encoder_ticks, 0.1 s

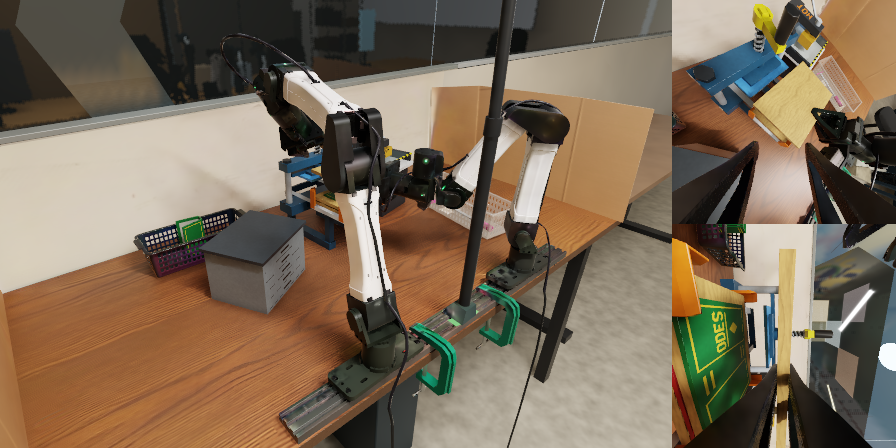R joints 42 87 30 60 25 -90, 364 -31 234, 96 27 2, -1 -2 100, 9. L joints -8 104 121 -78 38 22, 392 100 321, 27 -65 -71, -66 -66 36, 50. Camera -414 679 646, 69 -55 -47, -62 -78 -1
2522,3041,2389,2730,2330,1027,9,1956,3234,3427,1155,2483,2294,50

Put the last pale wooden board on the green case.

2519,3059,2363,2755,2332,1030,0,1956,3234,3427,1155,2483,2294,50
